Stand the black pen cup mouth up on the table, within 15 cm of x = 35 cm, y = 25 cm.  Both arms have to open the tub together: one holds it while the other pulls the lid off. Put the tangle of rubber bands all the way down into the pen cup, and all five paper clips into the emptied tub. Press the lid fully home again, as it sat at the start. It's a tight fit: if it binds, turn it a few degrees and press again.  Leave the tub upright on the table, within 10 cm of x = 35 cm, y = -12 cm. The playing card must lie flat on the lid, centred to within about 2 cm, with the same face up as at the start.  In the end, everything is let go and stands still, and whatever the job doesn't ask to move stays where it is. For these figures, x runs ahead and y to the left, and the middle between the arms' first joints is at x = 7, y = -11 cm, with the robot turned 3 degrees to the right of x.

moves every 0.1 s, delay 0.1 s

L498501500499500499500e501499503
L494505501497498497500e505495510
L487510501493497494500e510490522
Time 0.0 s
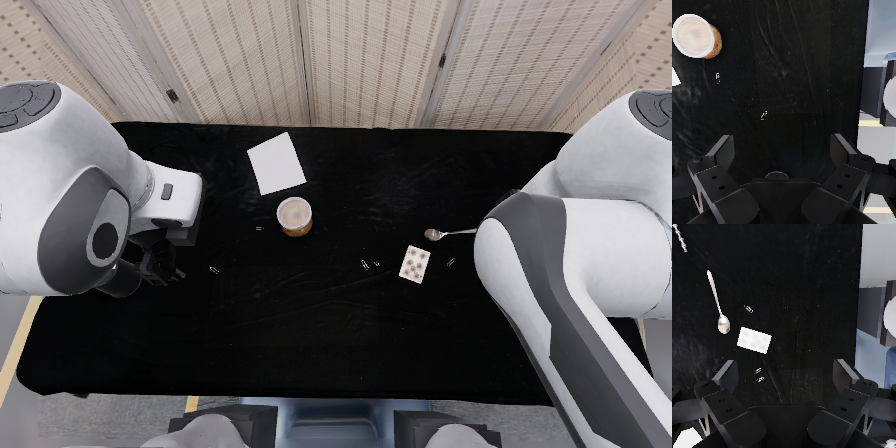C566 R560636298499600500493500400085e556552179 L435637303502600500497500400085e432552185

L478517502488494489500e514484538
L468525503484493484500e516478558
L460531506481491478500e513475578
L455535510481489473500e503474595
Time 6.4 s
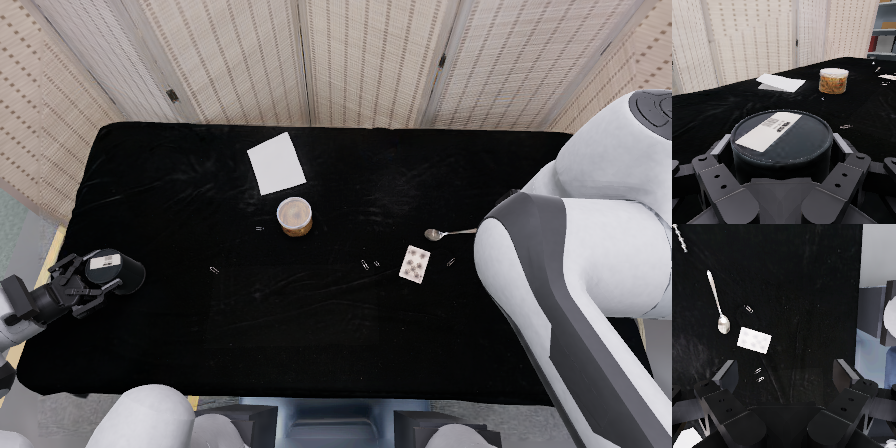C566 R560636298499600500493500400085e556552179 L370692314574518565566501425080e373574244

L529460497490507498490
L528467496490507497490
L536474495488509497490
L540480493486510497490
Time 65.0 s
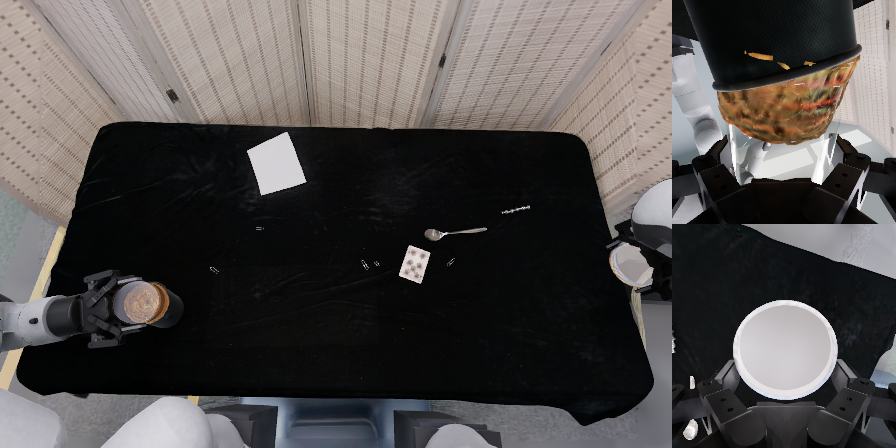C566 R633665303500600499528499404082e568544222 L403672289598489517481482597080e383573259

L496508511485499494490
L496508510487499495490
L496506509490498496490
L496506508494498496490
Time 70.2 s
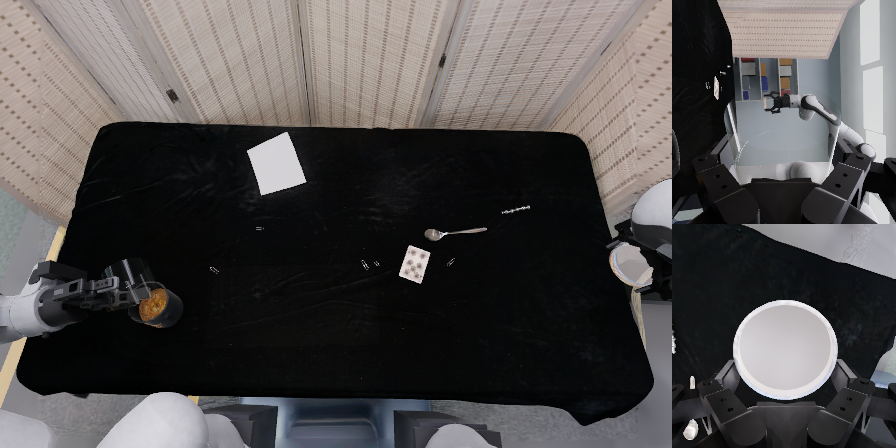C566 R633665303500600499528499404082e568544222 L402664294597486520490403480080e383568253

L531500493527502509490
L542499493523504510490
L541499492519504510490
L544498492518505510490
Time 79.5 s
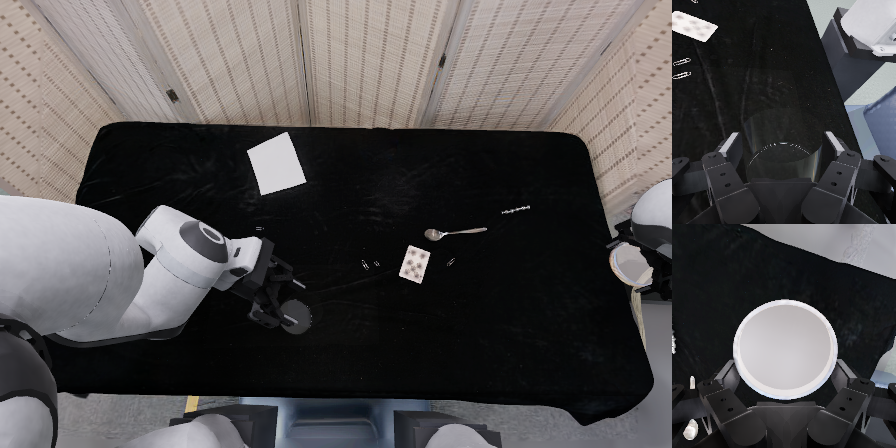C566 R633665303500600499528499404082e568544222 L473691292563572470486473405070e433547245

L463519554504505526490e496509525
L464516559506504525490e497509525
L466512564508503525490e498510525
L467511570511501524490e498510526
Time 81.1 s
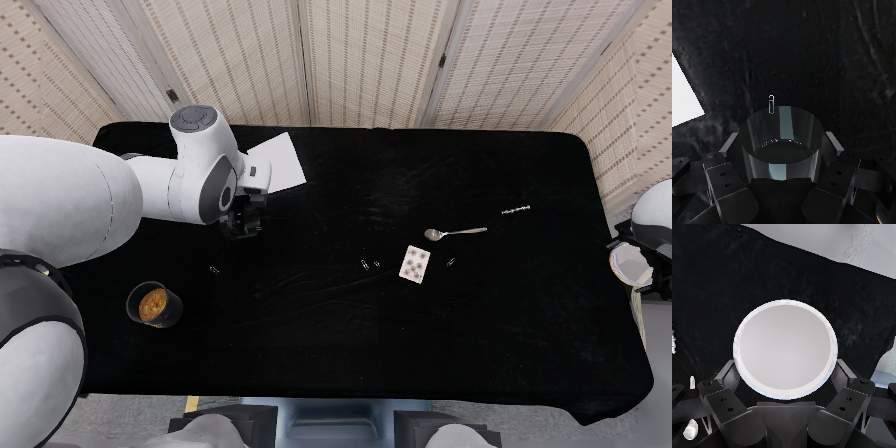C566 R633665303500600499528499404082e568544222 L443688341500600499495499400070e432550253

L507507512
L507507512
L507507512
L506506510
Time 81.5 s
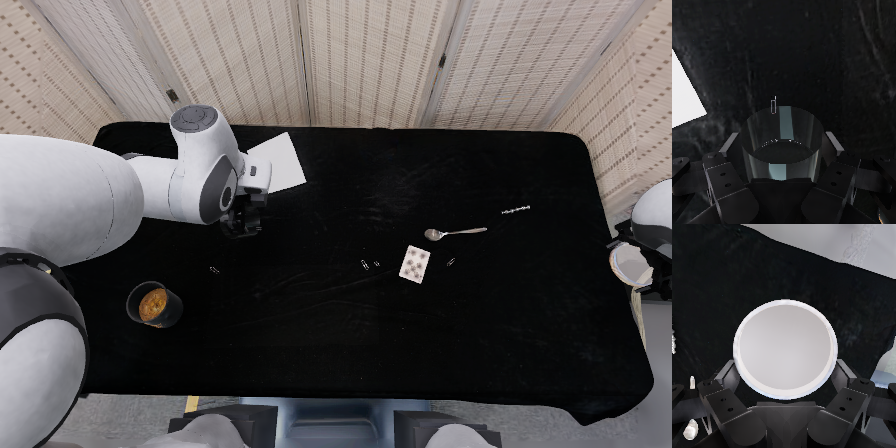C566 R633665303500600499528499404082e568544222 L444689343500600500495500400070e432551254

L504505507
L501503504
hold
L498498500
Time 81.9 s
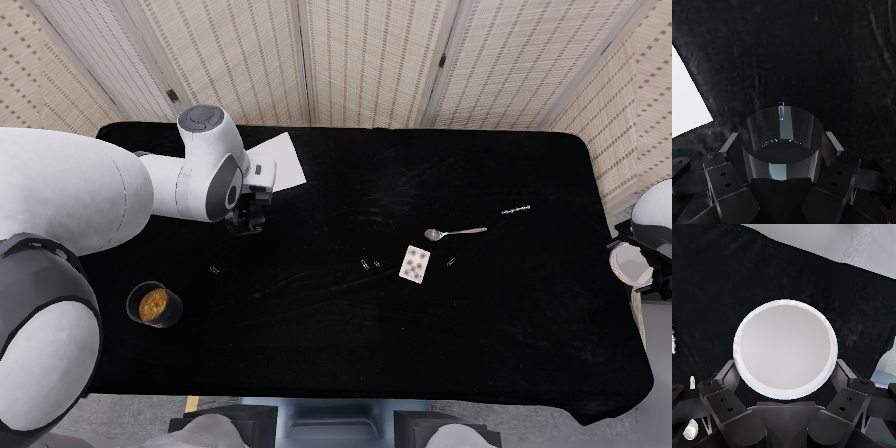C566 R633665303500600499528499404082e568544222 L445691345500600500495500400070e433552257

L499497499
L500497498
L500497498
L500497498
L500497498
L500497498
L500497498
L500497497
L500498497
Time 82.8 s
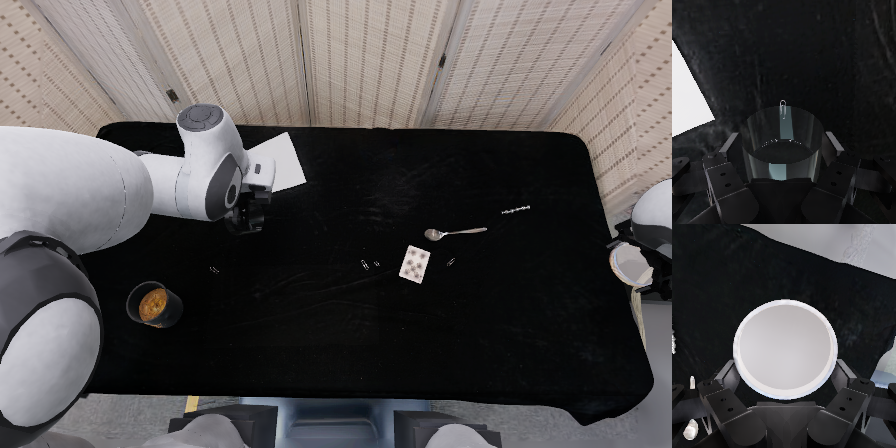C566 R633665303500600499528499404082e568544222 L445690345500600500495500400070e433552257

L500499497
L500500496
L500500496
L500501496
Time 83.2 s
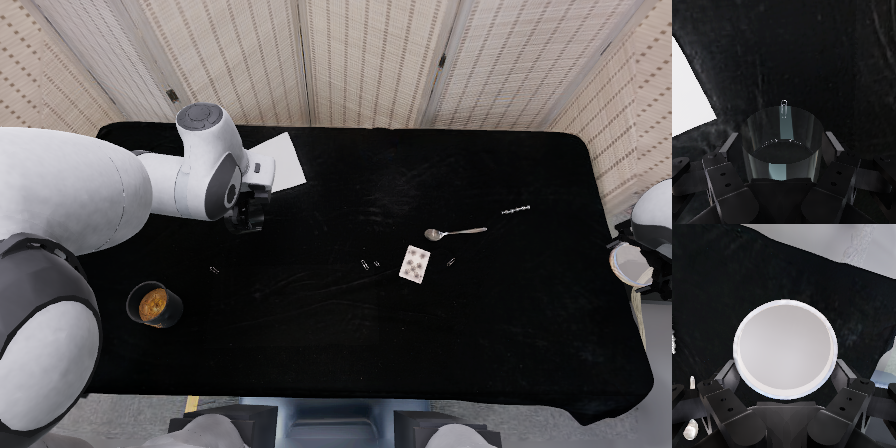C566 R633665303500600499528499404082e568544222 L445690345500600500495500400070e433552257

L500500497
hold
hold
hold
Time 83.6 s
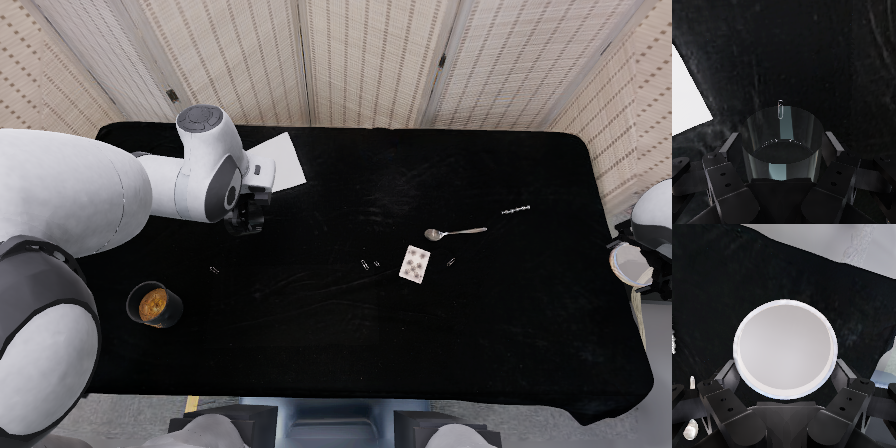C566 R633665303500600499528499404082e568544222 L445690344500600500495500400070e433551256

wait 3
L505495495500500496490
L511490490500499492490
L520483480500499486490
L525477473500499482490
L521478473501499483490
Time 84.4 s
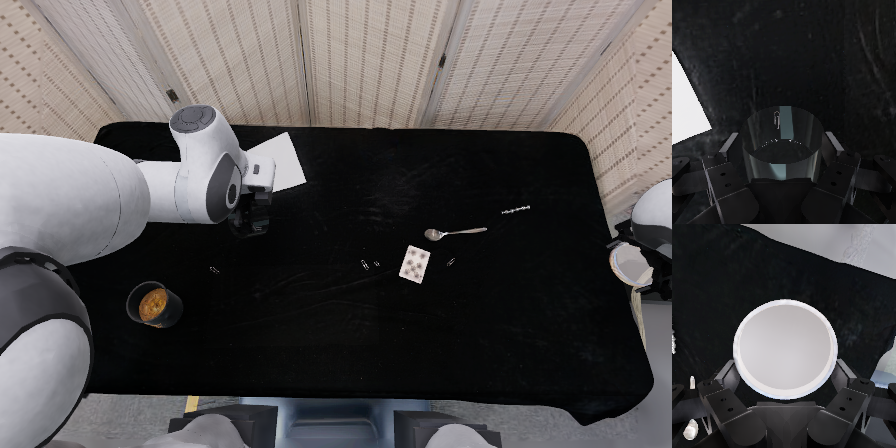C566 R633665303500600499528499404082e568544222 L450687341511599499496500400070e433550252

L523481470502498482490
L526485467502498480490
L521491474501498484490
L522497472501498483490
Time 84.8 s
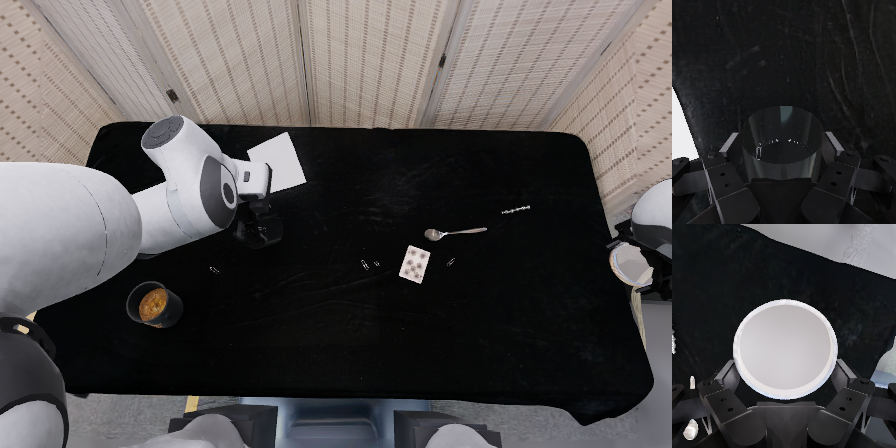C566 R633665303500600499528499404082e568544222 L458682332530596500499501400070e434547244

L525500472502498480490
L521501478502498483490
L522502475502498482490
L526501474502497480490
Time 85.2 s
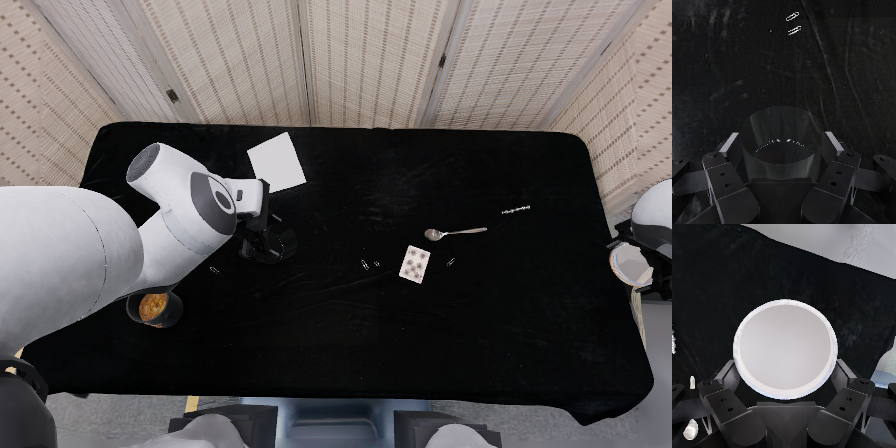C566 R633665303500600499528499404082e568544222 L465683324546589501501501400070e435546239

L523499480502498484490
L524500477502498483490
L528499475502497480490
L524499480503498483490
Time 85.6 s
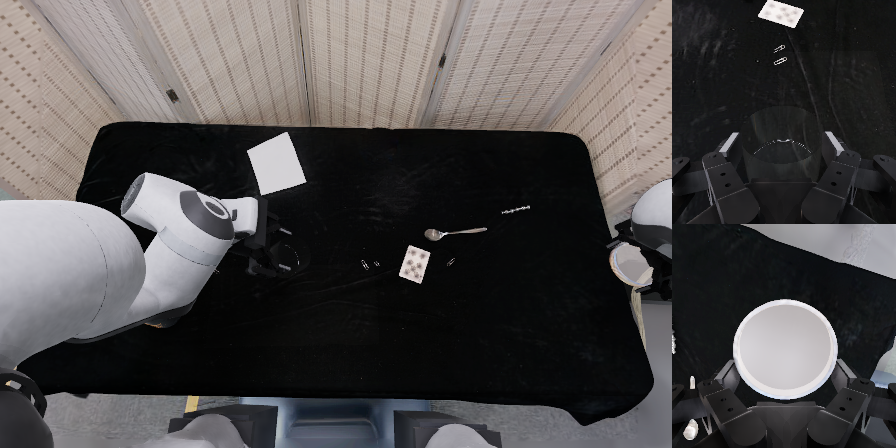C566 R633665303500600499528499404082e568544222 L472683316562579503504500400070e436545238

L524500477503497482490
L526500475503497481490
L521499481503497484490
L522501479502497482490
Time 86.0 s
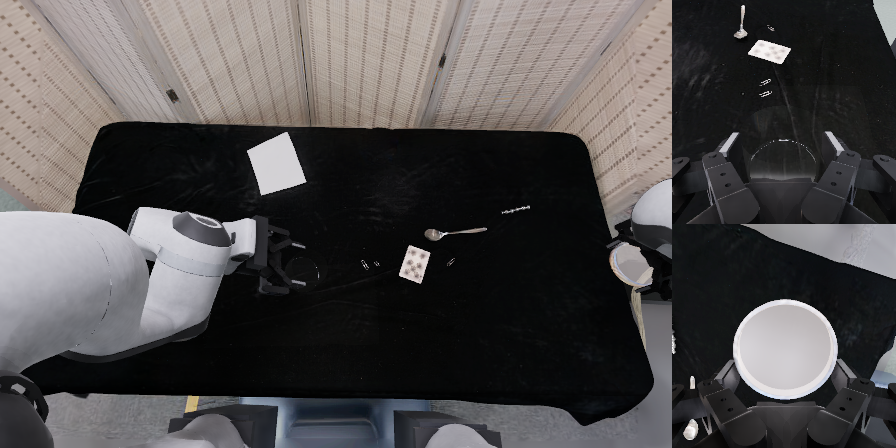C566 R633665303500600499528499404082e568544222 L480684307575566504505500400070e436545238

L525502478502496480490
L520502484502496483490
L519509483502496483490
L519513484502495483490
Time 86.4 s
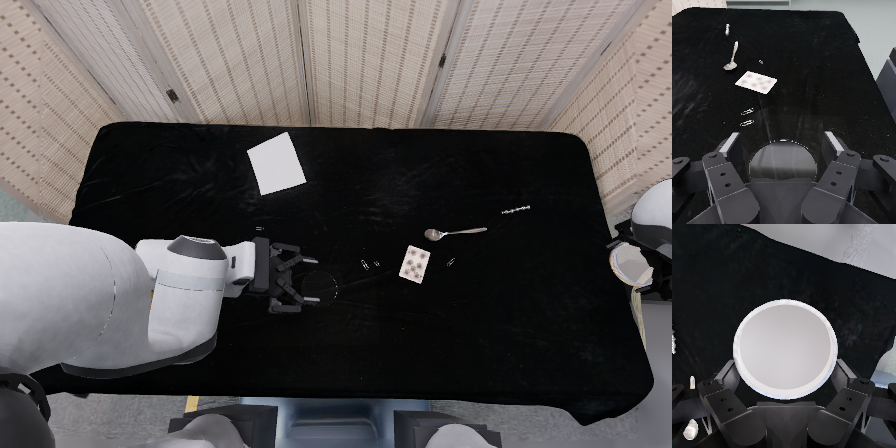C566 R633665303500600499528499404082e568544222 L487682299585553506507500400069e435546240

L517521488501495485490
L512530492501496488490
L506536500500496492490
L502539506500496495490
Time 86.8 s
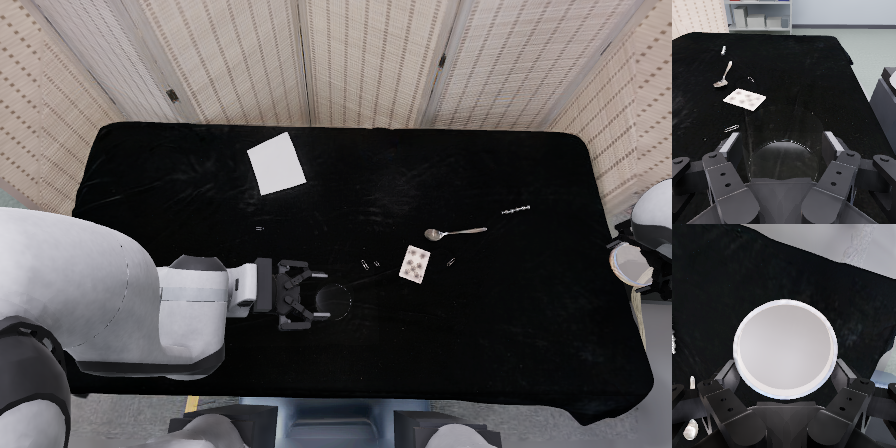C566 R633665303500600499528499404082e568544222 L492686293591542507508500400069e434548248

L500536512500496497490
L499533515501497498490
L499527515501497498490
L498523514501497499490
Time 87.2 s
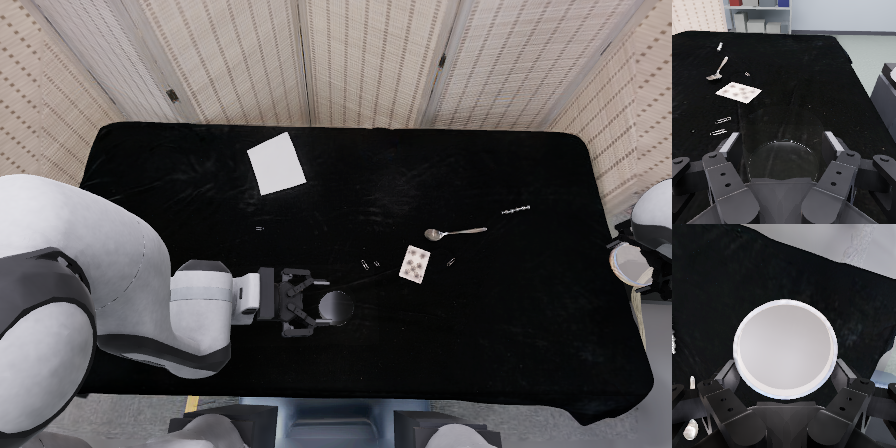C566 R633665303500600499528499404082e568544222 L493693293592540507508499400069e432553258

L498518513501496499490
L497514512501496500490
L497512511502497500516
L497511511502497500516
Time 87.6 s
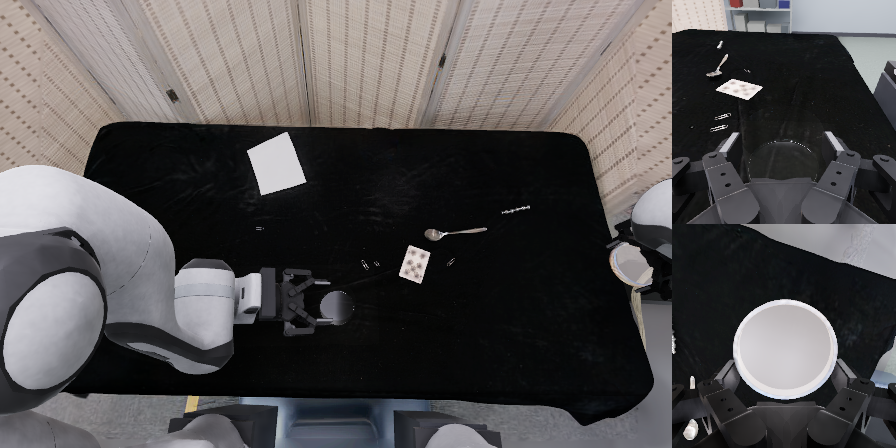C566 R633665303500600499528499404082e568544222 L493695293592539507508498400069e431555262

L497511511502497500516
L497511509501497500509
L494508505
L491503501
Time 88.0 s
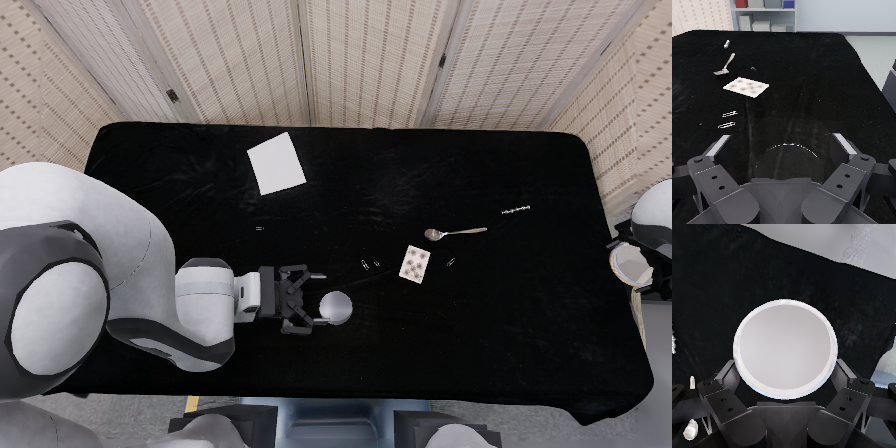C566 R633665303500600499528499404082e568544222 L492697296592539510511500401085e430556264

L483494499
L477485497
L474471495
L474459493
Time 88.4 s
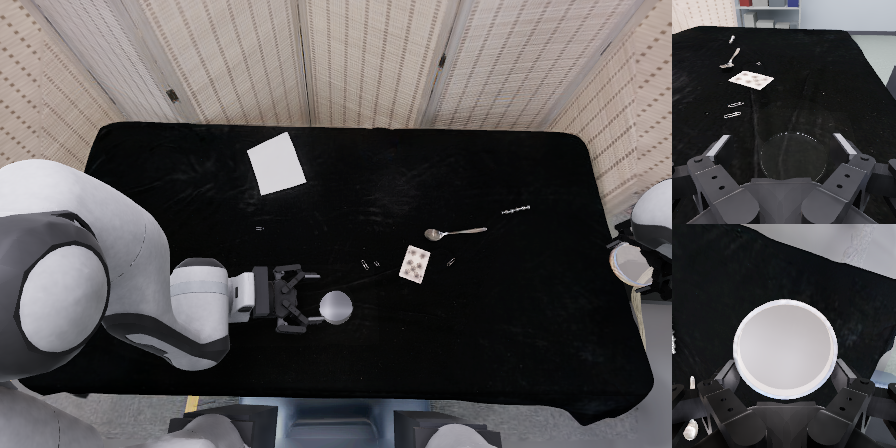C566 R633665303500600499528499404082e568544222 L487698297591539511512501401085e428556264

L479454491
L484453489
L491463487
L496473486
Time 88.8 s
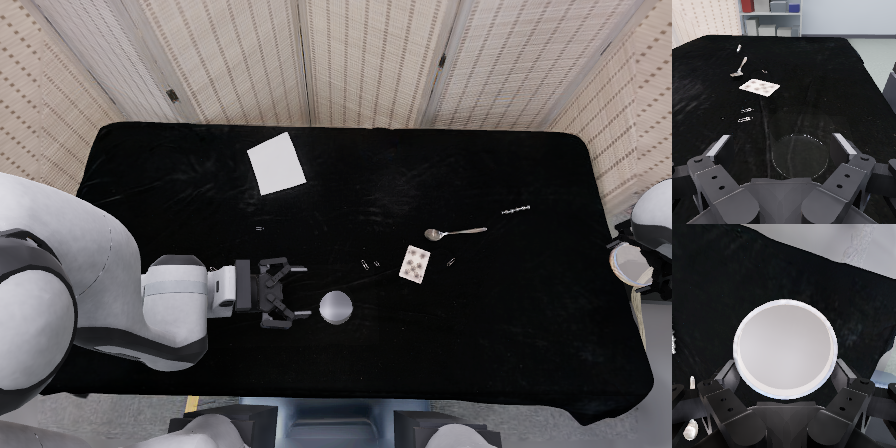C566 R633665303500600499528499404082e568544222 L482689298592538512513502401085e428552256

L498482485498502501500
L499488485497502501500
L500490486497502501500
L500491488497502500500
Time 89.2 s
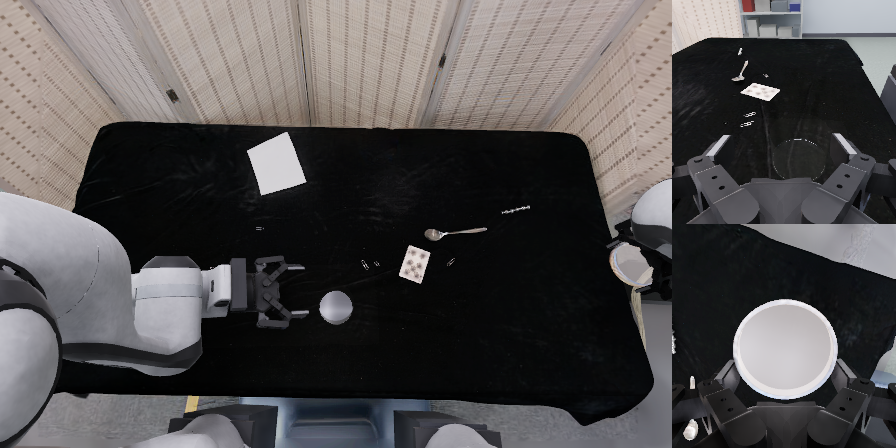C566 R633665303500600499528499404082e568544222 L481687297591539512512501401085e429549251

L500490491
L499491495
L498492499
L498495501
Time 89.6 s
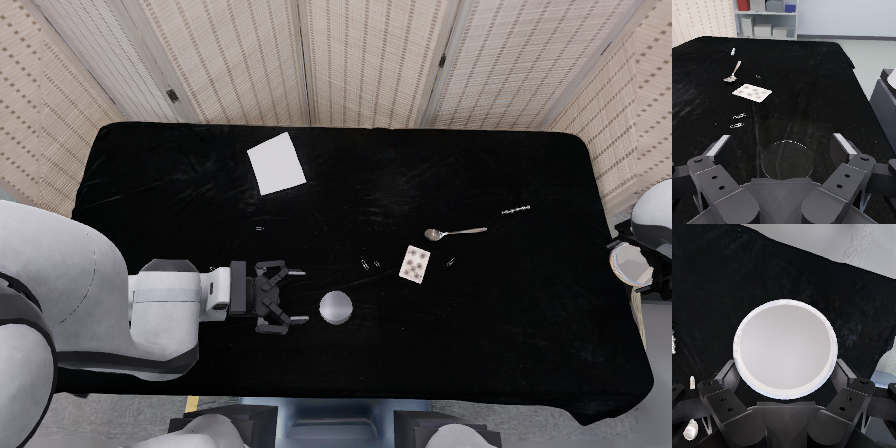C566 R633665303500600499528499404082e568544222 L481685294592539510511499401085e429548249

L499498501
hold
L500502501
L500503501
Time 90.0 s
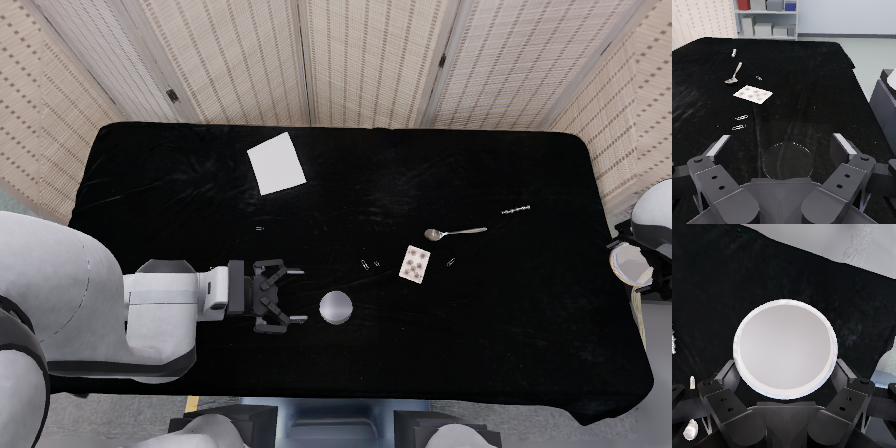C566 R633665303500600499528499404082e568544222 L481684294591539510511500401085e430548246

L500503501
L500503501
L501503501
L501503501
L501503501
L501503501
L501502501
L501502502
L500501503
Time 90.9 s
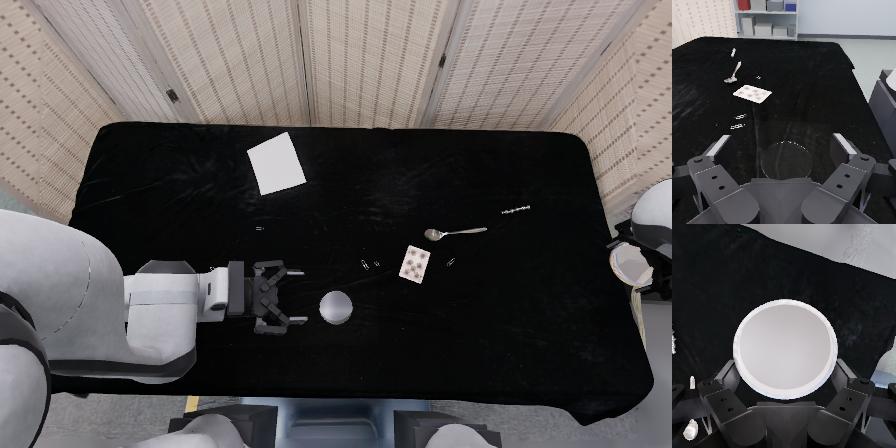C566 R633665303500600499528499404082e568544222 L481684294592539510511499401085e430548247

L500500503
L500500502
hold
hold
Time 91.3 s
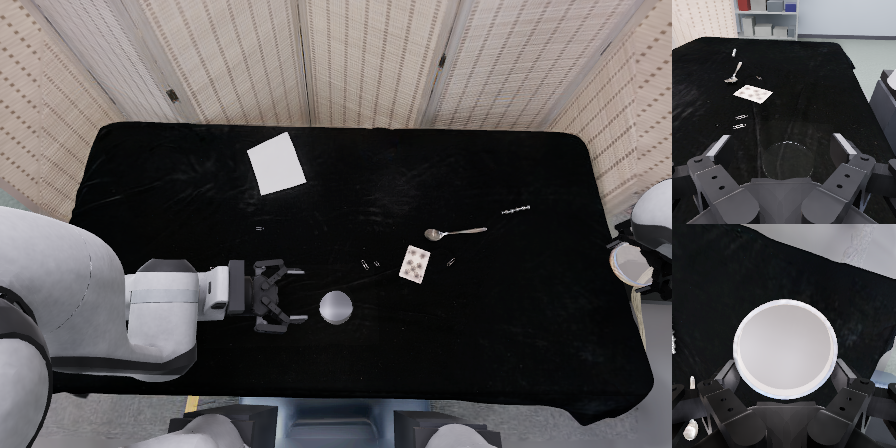C566 R633665303500600499528499404082e568544222 L481684295592539510511499401085e429548247

hold
hold
L500500499500501501500e501500499
L499502498498502502500e501500499
L497505496496505504500e501500500
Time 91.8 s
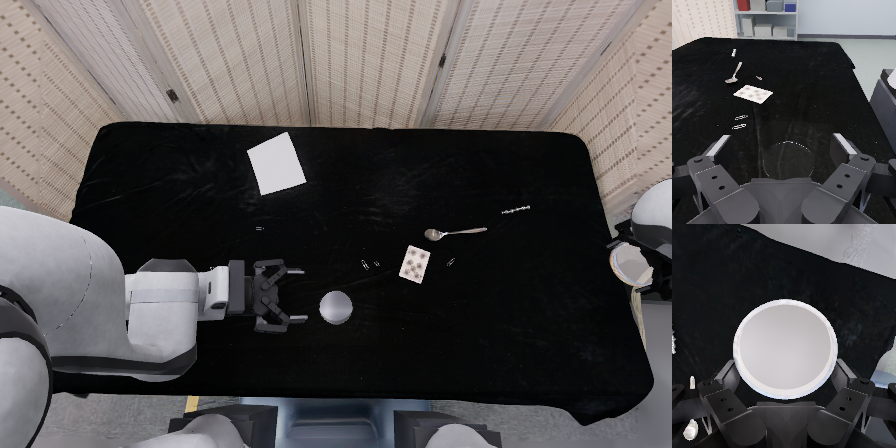C566 R633665303500600499528499404082e568544222 L481685294592539510511500401085e429548248

L494509495493508507500e501500501
L490513496490510510500e501501503
L485516498488511514500e502501504
L482518500488512517500e502502505
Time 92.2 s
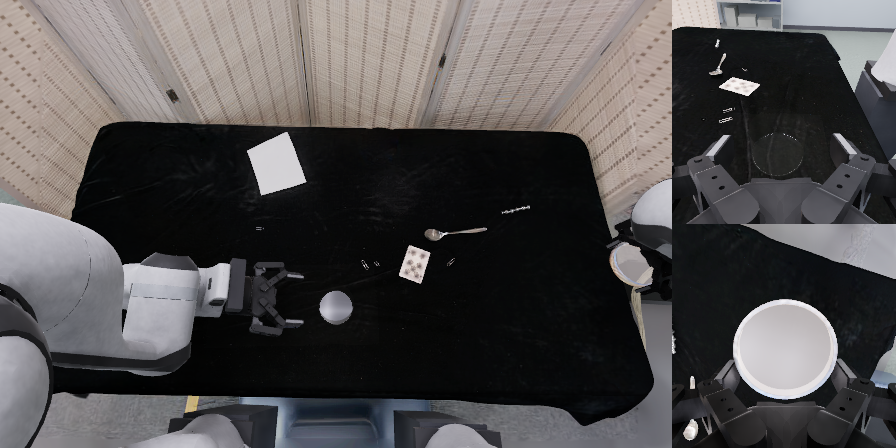C566 R633665303500600499528499404082e568544222 L478687292589545498500494400085e429548248

L478520504488512520500e503502506
L474521508488512523500e504503507
L471521515490512526500e504503508
L468520523492511529500e505503508
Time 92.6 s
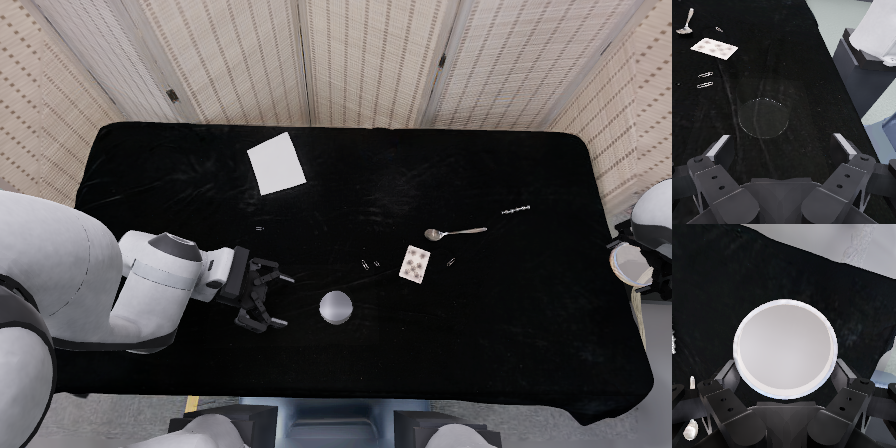C566 R633665303500600499528499404082e568544222 L469693292576561480489482402085e429549250

L465517532495510531500e505503509
L465514541498508532500e506503509
L466509550502506532500e506503508
L469505557506505531500e506503508
